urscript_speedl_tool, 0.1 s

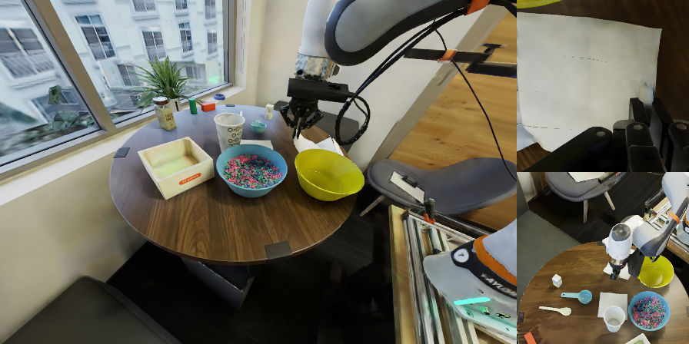R 150 255 480, 4 100 1, -99 3 13, 9. Camera 324, 7 67 74, 100 -10 0

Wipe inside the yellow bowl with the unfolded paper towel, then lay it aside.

speedl(in_tool([0.000, 0.019, 0.093, -0.01, -0.03, -0.01]), a=5)
rq_move(255)
